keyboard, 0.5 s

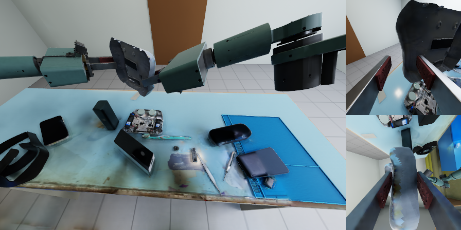R -61 171 273, -88 42 21, -29 -13 -95, 33. L -196 167 361, 85 19 48, 50 -2 -87, 37. Base. Camera 403, -1 76 65, 100 2 0

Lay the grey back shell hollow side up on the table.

R> d1 f1 w2 x33 L> d17 f5 w11 q1 x37
